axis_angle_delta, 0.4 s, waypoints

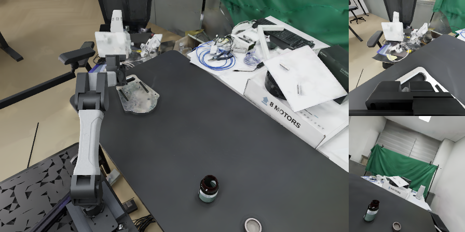R 397 524 27, 48 65 -59, 80 -60 -1, 0. Camera 28 -381 862, 40 51 -76, 79 -62 0

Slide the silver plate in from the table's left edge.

position: -2.1 -7.9 -2.4; rotation: -0.80 0.56 -0.22 16.0
